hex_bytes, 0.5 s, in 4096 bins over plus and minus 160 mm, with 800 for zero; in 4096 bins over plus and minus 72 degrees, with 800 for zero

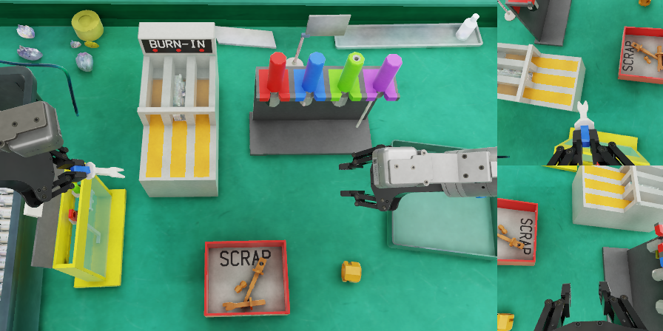R 159 581 215, -69 70 20, -4 -31 95, 31. L -211 523 203, 55 79 26, 25 14 -96, 9. Camera 838, 2 93 38, 100 -2 0

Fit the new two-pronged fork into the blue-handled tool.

80D7F880580080480295AC088ACCFC7F89F188CFFF
